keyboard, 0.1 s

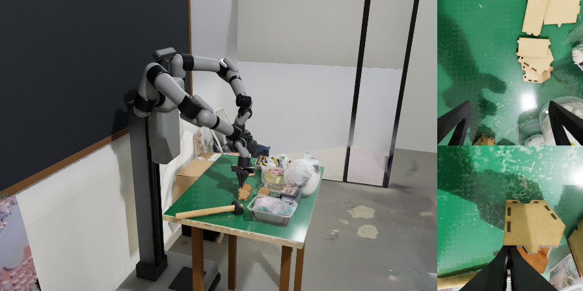R 104 778 1595, -11 94 -31, 96 2 -27, 2. L 102 690 1846, -1 100 1, 94 1 35, 75. Camera 832, 0 34 94, 100 0 0

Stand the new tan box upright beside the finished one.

R> z16
